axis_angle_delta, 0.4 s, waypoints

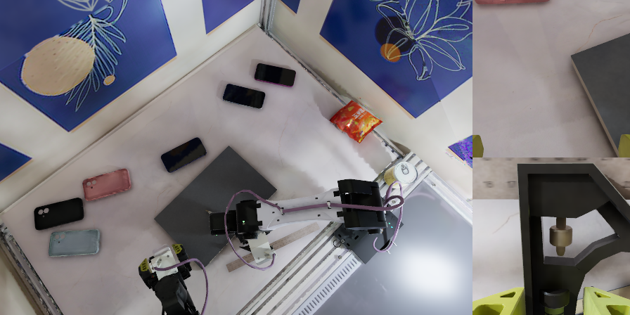R 205 -19 46, -13 -1 -99, 29 96 -5, 28. L 330 223 86, 83 -10 -55, -23 -96 -16, 74. Camera 195 58 999, 22 -20 -96, -66 -75 0

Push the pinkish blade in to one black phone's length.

right position: 3.0 -2.4 4.5; rotation: 0.14 -0.04 -0.99 15.2; gripper: 0.0
left position: -5.0 -5.7 -0.6; rotation: 0.37 0.64 -0.67 15.0; gripper: 0.0
